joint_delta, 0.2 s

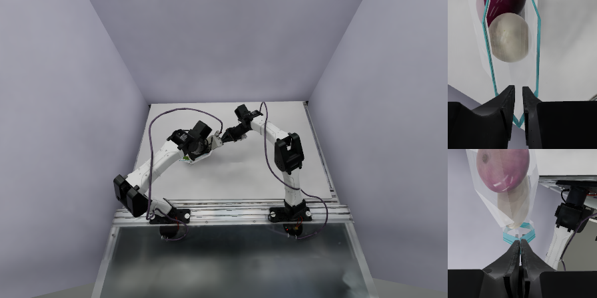R joints 27 123 105 -55 -49 87, 339 43 169, -19 75 -63, -82 -47 -32, 3. L joints -39 83 81 -68 -12 29, 258 165 203, 39 -6 -92, -84 -43 -33, 10. Camera -152 13 951, 50 1 -87, -1 -100 -2

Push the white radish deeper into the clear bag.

R502499497534505501497 L495499501509462477499
